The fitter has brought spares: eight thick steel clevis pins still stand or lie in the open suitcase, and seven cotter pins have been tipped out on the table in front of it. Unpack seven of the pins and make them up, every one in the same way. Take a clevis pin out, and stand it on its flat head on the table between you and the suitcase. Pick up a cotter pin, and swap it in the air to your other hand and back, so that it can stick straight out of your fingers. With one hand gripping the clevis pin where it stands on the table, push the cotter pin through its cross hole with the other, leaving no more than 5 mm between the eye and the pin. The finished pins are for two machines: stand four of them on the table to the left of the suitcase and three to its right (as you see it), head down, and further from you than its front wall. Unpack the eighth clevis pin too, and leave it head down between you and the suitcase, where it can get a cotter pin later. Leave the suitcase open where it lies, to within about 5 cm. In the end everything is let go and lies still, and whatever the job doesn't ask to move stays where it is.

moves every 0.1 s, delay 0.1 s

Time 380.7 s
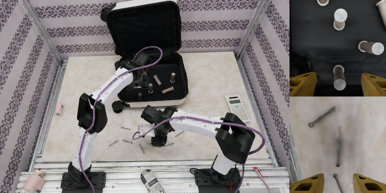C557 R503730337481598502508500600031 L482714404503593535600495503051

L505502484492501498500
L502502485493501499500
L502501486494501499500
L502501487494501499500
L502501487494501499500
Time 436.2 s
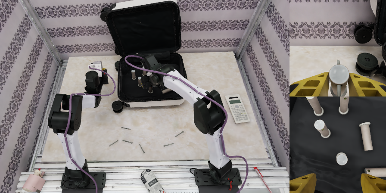C557 R498711408482584551595501532050 L428712435500522598600499500020

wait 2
L501502499
L501502499
L501502499
L501503499
L501502499
L501502499
L501502499
L501502499
L501502499
L501502499
L500502499
L500502499
L500502500
L499502499
R500501502500502499500 L499509497496499500490
R500503503499503499500 L498516495492499500490
R500504505499505499500 L497528491487499500490
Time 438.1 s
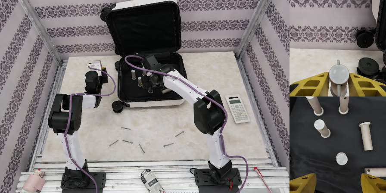C557 R498711408482584550595501532050 L427711435498520598600498502020

R500505506499506498500 L496537487482499500490
R501506506499507498500 L496541486481499500490
R502505506499507497500 L495541486481498500490
R503504504499506498500 L495531488486498500490
R503503504499507498500 L495528490489498500490
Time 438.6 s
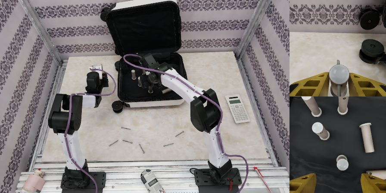C557 R497713411484586549596501529050 L427720433498535594600499503020

R504504504500507497500 L496528491490499500490
R503503504500507497500 L496524493492499500490
R504503502500505498500 L496526492492499500490
R503502500500504498500 L496525492492499500490
R503501500501504498500 L497522493493499500490
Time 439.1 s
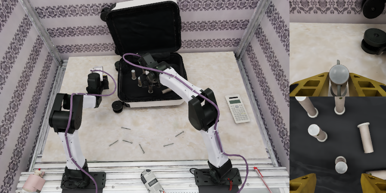C557 R498714412487587548597500526050 L427725431497540592600499503020

R503500500501504499500 L496522493493499500490
R502500501501504499500 L496522493493499500490
R501500500501503499500 L496523493494499500490
L497523493494499500490
L497522493495499500490
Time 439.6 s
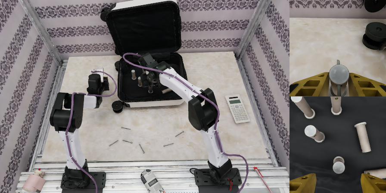C557 R498714412489586549597499522050 L427729431497542591600499503020

L497520493496499499490
L496516494497499499490
L497513494
L497511494
L497509495
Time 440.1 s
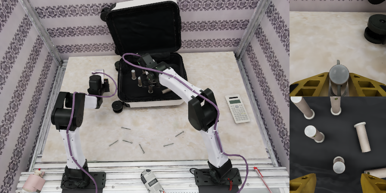C557 R498714412490586550598499522050 L427732431497545589600499503020

L496510494
L496510494
L498509495
L499507496
L499506497
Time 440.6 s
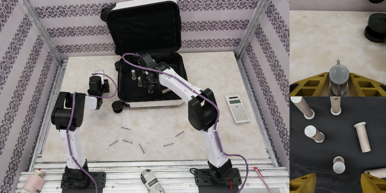C557 R498714412490586550598499522050 L427732430497544590600499504020

L499506497
L499506497
L499506497
L499506498
L499506498
L499506498
L499506498
L499506498
L499505498
L499505498
L499505498
L499505498
L499505498
L499505498
L499505498
L499505498
L499505498
L499505498
L499505498
L499505498
R500507502 L499503499498500501532
R499512505 L499502499498500501532
R499519506 L499502499498500501525
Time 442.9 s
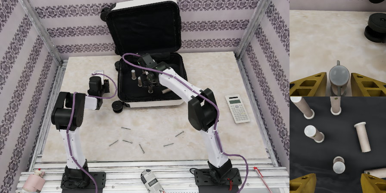C557 R498714412490586550598499522050 L426733430497545589600498504038

R499523508 L500497501
R499522508 L501487498
R499520508 L501480494
R499516508 L502469487
R500513508 L503455482503500500500
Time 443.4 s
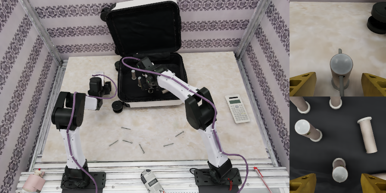C557 R498722412491587548598498522050 L426737427497550587600499504051

R500511507 L505440480505502500480
R501511506 L507434479506503500480
R501512506 L510446473502506502489
R502513505 L513461466497509503500
R502512505 L517473461493512505500
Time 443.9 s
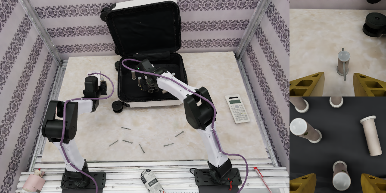C557 R497725413491587549598498522050 L425723419497550587600500504031

R502512505 L521479458491516506500
R501509505 L523480457491518506500
R502507505 L523481456491518507500
R502505505 L523481456490518507500
R502504504 L523482455490519507500
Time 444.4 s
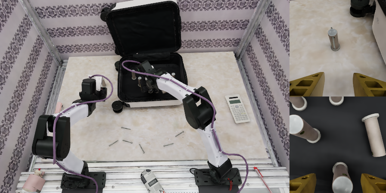C557 R497727413491587549598498522050 L430719404505561579599506490031

R502504504 L521483453489519506500
R502505504 L520484452489519506500
R502504503 L521484452489519506500
R501503502 L521483452489519506500
L521482453490519506500
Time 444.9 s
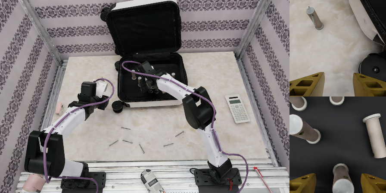C557 R497728413490586550597498522050 L435718388513574566595509470031

L520479455491518505500
L518480457492518505500
L517482458493518504500
L514489457492518504500
L513493457492518504500
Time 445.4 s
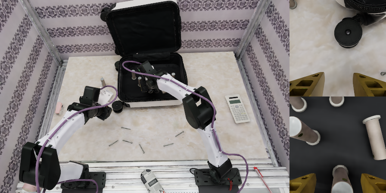C557 R497728414490586550597499522050 L440718372517586549587510452031

L512497456491518504500
L512501455491518504500
R500500499499500500460 L511505452490518504500
R500500499499500500460 L509508450489518504500
R500500499499500500468 L508509449489518504500
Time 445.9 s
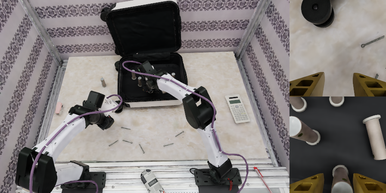C557 R497728414490586550597499522026 L444721358519592533576508436031

R500500499499500500481 L508509450489518504500
R500500499499500500481 L507509454490516503500
R500500499499500500481 L506508458490515503500
L503503469493510501500
L503503474495509500500
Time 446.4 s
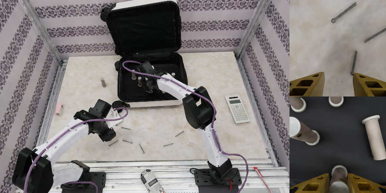C557 R497728414490586550597499522019 L446727344517597518564503423031

L502505476496508500500
L503503479497507500500
L503502483498506499500
L503502487498505498500
L502501488499505498500
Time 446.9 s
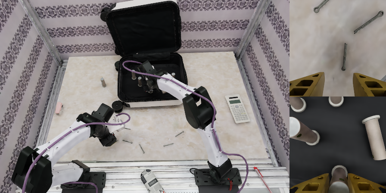C557 R497728414490586550597499522019 L447731339515598512560500420031

L503502489499505498500
L504502490500505498500
L505500492500505498500
L505501494501504497500
L506502496501504497500
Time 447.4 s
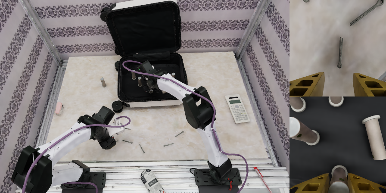C557 R497728414490586550597499522019 L446734337514599509559499419031

L505504496501504497500
L506504497501504497500
L506502497501504497500
L506500497501504497500
L506498496501504497500
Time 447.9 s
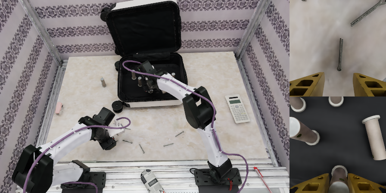C557 R497728414490586550597499522019 L446736337514599509559499419031

L505497496501504497500
L505497495500504497500
L505497495500504497500
L504497496500503498500
L503497497
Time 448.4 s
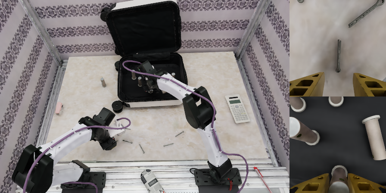C557 R497728414490586550597499522019 L447736336515598509557498418031

L501497499
L500497499
hold
hold
hold
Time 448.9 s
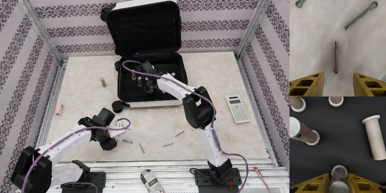C557 R497728414490586550597499522019 L448735336517598510556498417031

hold
R500489499 L499506500
R500478497 L498511500501500500500
R499464496501498500490 L497515500
R498450498503497501490 L499514503
R496441503507497502490 L502510507
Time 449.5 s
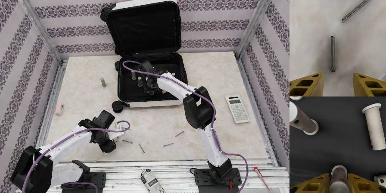C557 R499728410492590543597498524019 L446738334516598508556498417031

R494432505509494504490 L502508508
R494427502510492504490 L501509506
R495422498510489504490 L500510505
R495418495511487505490 L500511504
R496428497511489505490 L500509505
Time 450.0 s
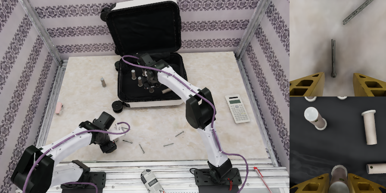C557 R498716408489592539595498531019 L447741335517598510555499416031

R496424494512488506490 L500508505500500500500
R497422494512488507490 L500507505
R497427497513491507490 L500507504
R496426490514488508490 L500509503
R496429481514484508490 L500510503
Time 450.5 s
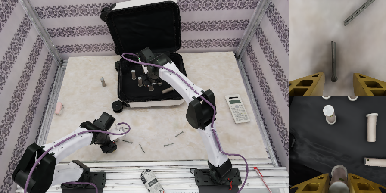C557 R497707405485593535590498544019 L447742335517598510554499416031

R495437470513480509490 L499511503
R493446463512477509490 L500511503
R489457460512475509490 L500509504
R484462464513475510490 L500507504
R482464467514475511490 L500506504
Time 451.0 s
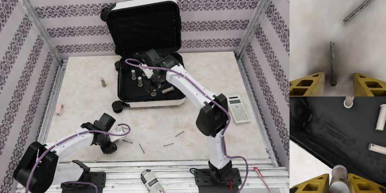C557 R499701390477593527578501562019 L447744335517598509554499416031

R481463469515475512490 L499506503
R481462469515475513490 L499506503
R482462468515475514490 L499506503
R482464466514475514490 L499506503500499501469
R483466466513475513490 L499506503500499501469
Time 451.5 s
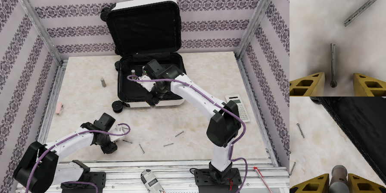C557 R498701373468593518557504582019 L447744335518598510554498416021

R482472469512475513490 L497506501500499502490
R483478472512474513490 L496506500
R485490479511474513490 L497498501501500502500
R485497485511474514490 L499490501502501503500
R484504491511474514490 L503482503507505503498
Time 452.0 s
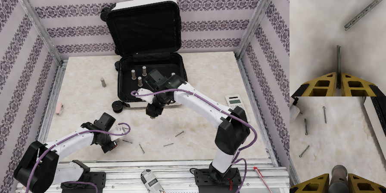C557 R497704360462592506532506594019 L448744336519598510554498416003

R483507495511474515490 L506473507512508504498
R483508498511474516490 L511468511518511503498
R483511500510474516490 L514467515521513503498
R483515500509474515490 L514469516523513504498
R484520501508475513490 L514469517524513504498
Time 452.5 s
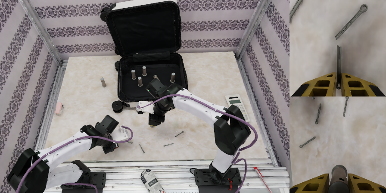C557 R496716354458591494503508600019 L451739336519596521542511410003

R485523501507477512490 L515468519526513504498
R486522501507479512490 L517466522528513502498
R487516502506484512490 L519466523528513501498
R487512504506487512490 L520465524529513501498
R487507504506491511490 L520466523529513501498
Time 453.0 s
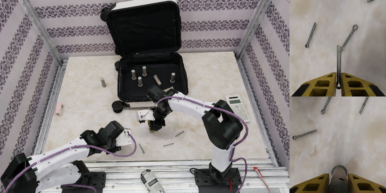C557 R495729352458589485480507598019 L457732338521590539521535409003

R488505504505493510490 L519466522528513500498
R489499504505495510490 L513472519522509499498
R489497504504497510490 L512474517521507499498
R489497503503497509490 L512476515520507499498
R490497503503498509490 L513476514519507499498
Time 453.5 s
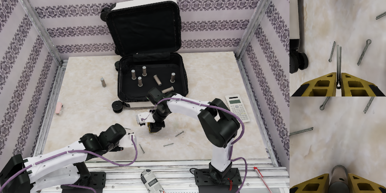C557 R494734353457589484474505597019 L462726341527580554505555417003

R491497503503498508490 L510477513516504497498
R492499502503498507490 L509476513515503497498
R493501502502498507490 L509477511514503497498
R493502502502498507490 L510477511514504497498
R494502501502499506490 L508479510512502496498
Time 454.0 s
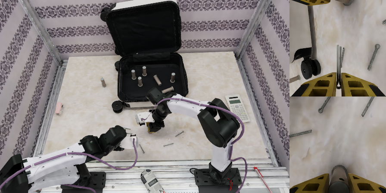C557 R493734353455588485474503596019 L465723343531574560496564424003

R495505501502499505490 L506481509510501496498
R496508501502499505490 L505482508508499495498
R496508500502499504490 L505484507507499495498
R497508500502499504490 L504484507507498495498
R499507499502499503490 L504485507507498495498
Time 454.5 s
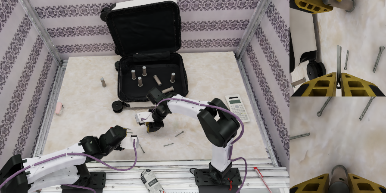C557 R492734354452587485473502596019 L466722344532571562493567426003

R499508500 L503487506506498496498
R500508499 L502491504504498497498
R500508499 L501496502
R500507499 L500498501
R500507499
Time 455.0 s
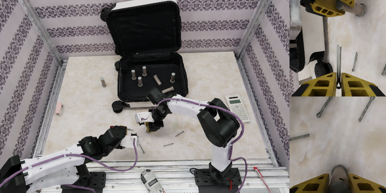C557 R492734354452586485473502596019 L467718345534566567497572431003

R500508499
R501507499
R503507499
R503507499
R503507500
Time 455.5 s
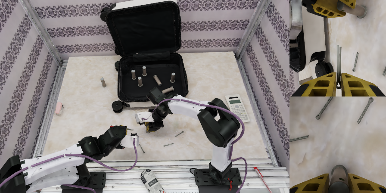C557 R491734354449585485473501596019 L467718346534566567497572431003

R502506500501500499533
R501505500501500499532
R501505500501500499524
R499500502
R499490503 L505497502504500500498
R499482503 L510494504508500500498
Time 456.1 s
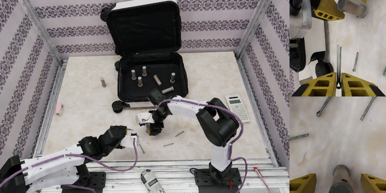C557 R492736353450585484473502596050 L467718346534566567497572431003

R500470502 L518488508516500500498
R500458504502501503500 L523486512521499500498
R502449504503504508494 L526483516526498500498
R506445503503506512494 L527478519529497499497
R510445501502509518500 L528472520530497498497
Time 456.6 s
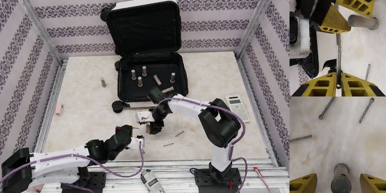C557 R492730354449585485474501597047 L475715347536552578496584446003

R514454497499512521500 L528469520530497497497
R515461495498513524500 L525469517527497496498
R510460499499513527500 L521471515525497496497
R506455503501513529500 L517473511521497497498
R505451505503513531500 L515476509518498497497
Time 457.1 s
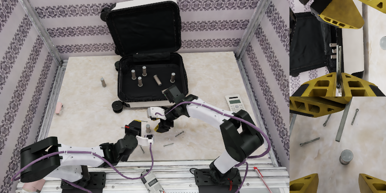C557 R501721352431572493490501600045 L484709353535526590497596474003

R505450504503512531500 L512480506515498498497
R505450504504512530500 L510485505513499498498
R500457505504508524500 L507489503509499499497
R495459505505506521500 L507491502508500499497
R492461506505506520500 L507493502507500500498
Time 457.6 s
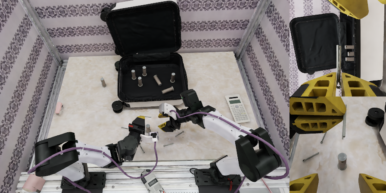C557 R505712352414551505507502600045 L488704355534511593500599489003

R490465505505505517500 L509496502508500501498
R487467506505504515500 L509497503508500502497
R488469506506502512500 L507496502506500501497
R489473504506501509500 L506495501504500500498
R488478502505500507500 L504495501
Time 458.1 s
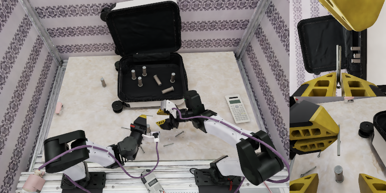C557 R503708354409540511514503599045 L490702356534504594500600496003

R487480501505500506500 L504498501
R487482502505500505500 L505500501
R488485504505501504500 L504500501
R489486506504502503500 L504501501
R491486507505502503500 L504499500
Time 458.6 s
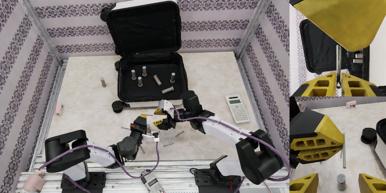C557 R500706353408537510512504599045 L490702356534503594500600497003

R493485507505502503500 L504498500
R495483507506502503500 L503497500
R495483507506502503500 L502498500
R495483507506502503500
R495482507506502503500
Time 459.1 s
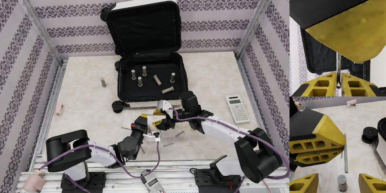C557 R499707353408538510512504599045 L491701356534502594500600498003

R496483506506502503500
R497484506505501503500
R498485504505501503500
R498488503504500502500
R499492501
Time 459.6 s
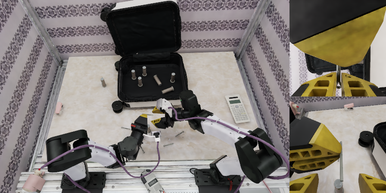C557 R498704355407536512514501599045 L491701356534502594500600498003

R500496500
hold
hold
R500502499
R500503499
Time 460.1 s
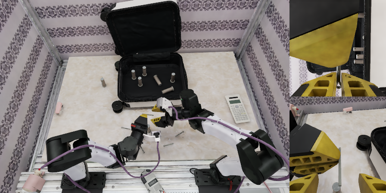C557 R497702355407534513514499599045 L491701356534502594500600498003

R500502499
R500502499
R501503499
R500503499
R500502499
R500502499
R501502499
R501502499
R501502499
R500502499
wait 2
R500501500500500500460
R500501500500500500460
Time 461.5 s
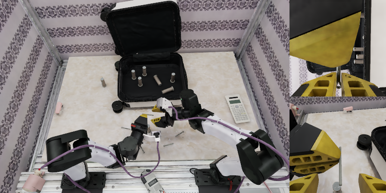C557 R498702355407535513514499599034 L491701356534502594500600498003

R500501500499500500477
hold
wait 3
L500500500500500500528
L500500500500500500528
L500500500500500500519
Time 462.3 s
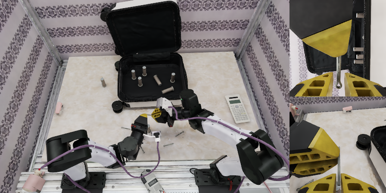C557 R498702355407535513514499599003 L491701356534502594500600498020

hold
hold
hold
L496501497
L493501494499500500500
L488501491495502498500
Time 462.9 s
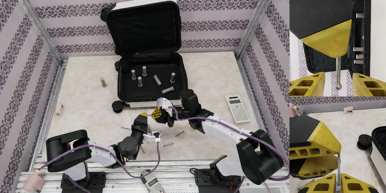C557 R498702355407535513513500599003 L491701356534502594500600498030

L483501489491504497500
L479502491485507495500
L480507492480509495500
L483518494475512497500
L484527494472513499500
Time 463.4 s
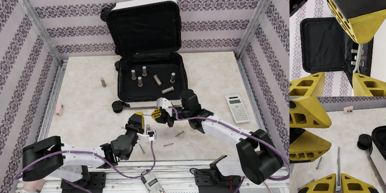C557 R497702355407535513513500599003 L486695354540508591510599487030

L487529493471515499500
L491525491470516497500
L495518492471516494515
L498512491471517492515
L502510491471517492507
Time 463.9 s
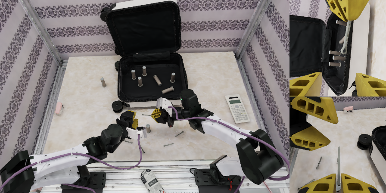C557 R497702355407535513513500599003 L480701355552532579512589457041

L504508490471518491500
L506505490472518490500
L507505489472518489500
L508506489472519489500
L508507488471519489500
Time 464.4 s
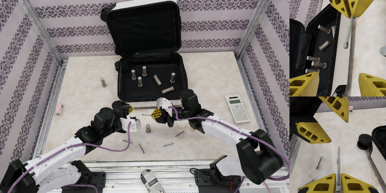C557 R497702355407535513514500599003 L478702357566547559513570430044

L507504488471519489500
L508501487472519489500
L507500487472519488500
L506500486472518488500
L504500486472518488500
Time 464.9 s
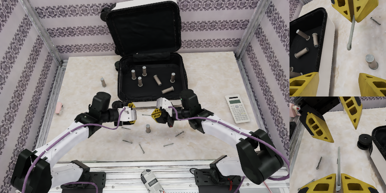C557 R497702355407535513514500599003 L479703360579553532507543410044

L504498486472518488500
L503497486473518488500
L502497484473518488500
L503497482476516488500
L504496482478514489500
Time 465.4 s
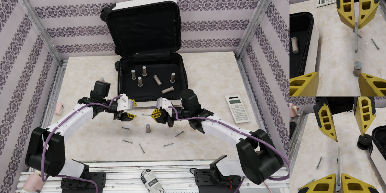C557 R497702355407535513514500599003 L480704362587549503496514401044

L507495481484510491500
L509494483488508493500
L509494483492505494500
L510495486493504495500
L508496487493504496500
